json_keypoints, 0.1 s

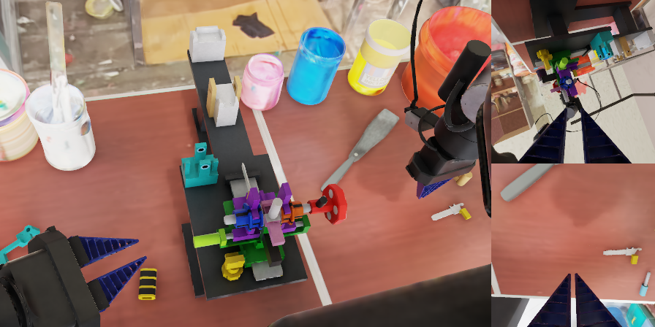R 343 -341 113, 0 1 -100, 9 -100 -1, 8. L 271 192 292, 38 -82 -43, 91 25 33, 21. Camera 38 198 856, 49 -26 -83, -28 -95 14
{"right": {"points": [343.3, -342.2, 232.9, 341.9, -327.2, 113.1, 344.4, -354.8, 112.8]}, "left": {"points": [225.2, 289.9, 343.3, 289.1, 196.6, 298.3, 252.0, 186.5, 284.9]}}

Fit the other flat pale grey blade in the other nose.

{"right": {"points": [334.0, -405.8, 207.1, 332.4, -392.2, 87.1, 335.1, -419.1, 87.0]}, "left": {"points": [225.1, 289.7, 343.3, 289.4, 196.5, 298.5, 251.6, 186.1, 285.0]}}
